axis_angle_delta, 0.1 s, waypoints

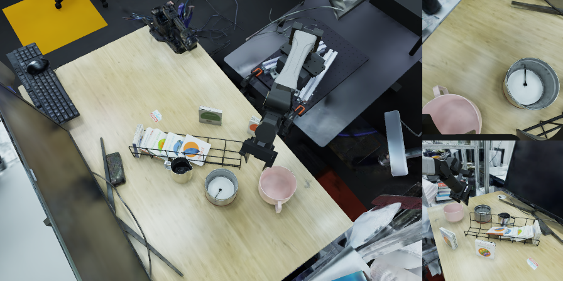R 516 224 151, 57 23 -79, 37 -93 0, 56. Camera 942 470 1245, -30 -33 -89, -74 67 0

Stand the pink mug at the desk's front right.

position: -4.4 0.2 0.0; rotation: -0.34 0.93 -0.15 5.5; gripper: 5.6
